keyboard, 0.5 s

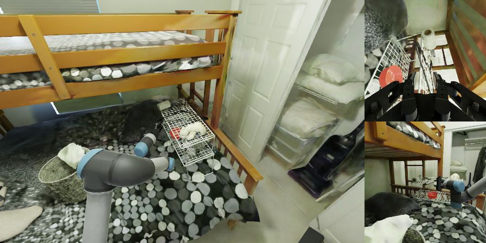R -156 692 869, 29 13 95, 15 -98 9, 35. Camera 1075, 0 60 80, 100 0 0

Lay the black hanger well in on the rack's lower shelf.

> a14 f7 w21 q1 l7 x1
